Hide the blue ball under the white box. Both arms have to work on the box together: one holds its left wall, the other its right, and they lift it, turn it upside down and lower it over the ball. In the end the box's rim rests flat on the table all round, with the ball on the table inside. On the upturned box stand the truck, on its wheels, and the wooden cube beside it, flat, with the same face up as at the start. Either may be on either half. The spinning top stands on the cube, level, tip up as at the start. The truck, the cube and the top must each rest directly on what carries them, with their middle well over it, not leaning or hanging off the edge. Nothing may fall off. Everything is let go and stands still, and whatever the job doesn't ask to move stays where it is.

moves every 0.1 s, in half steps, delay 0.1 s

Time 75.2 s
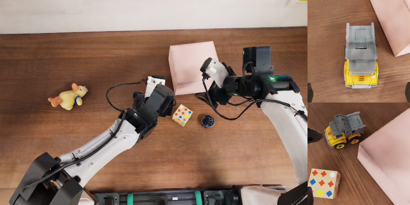C568 R540650326443572539551494586088 L500671324510572569599503484087

R483550449473512480500
R483570447471512478500
R485576451474514476500
R489572457478514477500
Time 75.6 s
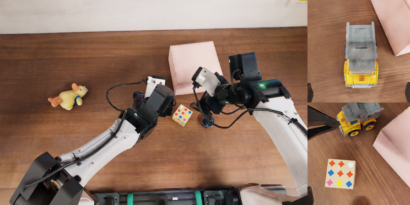C568 R536654318451581532553499585088 L500671324509572568599503484087

R494560466483512479500
R499538482489510487500
R499532486493508488500
R499534484493506488500
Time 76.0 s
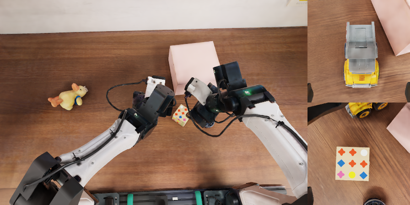C568 R534663312461588526557501582088 L500671324509572568599503484087

R497536480491506489500
R497530484493504488500
R497528486495504490500
R497528486495504490500
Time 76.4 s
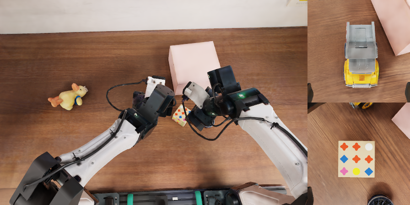C568 R534666310465591524559501581088 L500671324509572568599503484087

R497528486493504490500
R497526486493504492500
R497522490495502492500
R499520492496502494500
